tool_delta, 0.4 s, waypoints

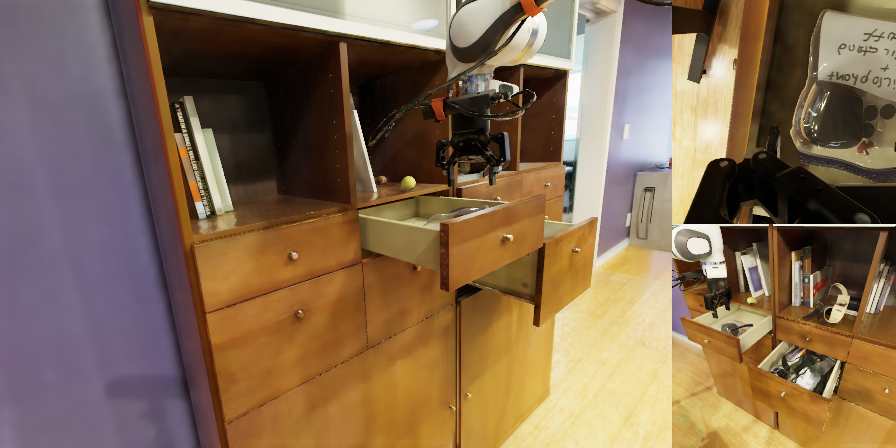R 285 99 708, 1 100 -6, -73 4 68, 85. Camera 474, -2 22 98, 100 8 0

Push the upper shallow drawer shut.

R520434507486492457501
